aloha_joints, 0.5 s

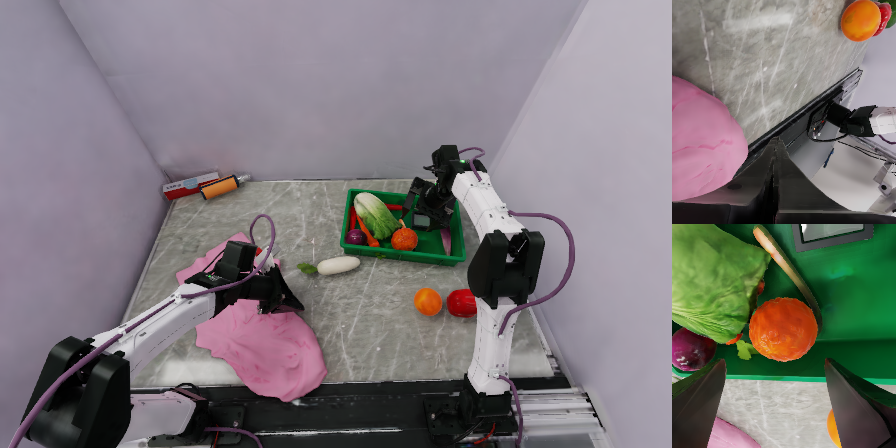R joints 2 127 120 -63 -7 28, 482 -259 125, 33 13 -93, -38 -89 -26, 83. L joints -22 80 45 -20 39 -45, 234 81 117, 19 -75 -64, 10 -63 77, 0. Camera -73 5 823, 62 -3 -79, -4 -100 1
[-0.380, 1.403, 0.785, -0.348, 0.674, -0.782, 0.00, 0.035, 2.221, 2.087, -1.105, -0.118, 0.484, 0.97]

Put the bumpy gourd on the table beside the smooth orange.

[-0.380, 1.403, 0.785, -0.348, 0.674, -0.782, 0.00, 0.032, 2.231, 2.140, -1.205, -0.224, 0.502, 0.98]
